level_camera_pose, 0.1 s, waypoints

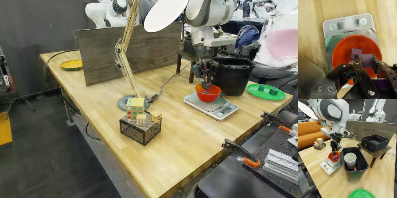R 254 319 695, 16 93 -34, -89 -1 -46, 26. Camera 423, 1 49 87, 100 -1 0
R564580424516593466411499454026

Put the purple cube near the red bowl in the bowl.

R566582425518593467413500451000
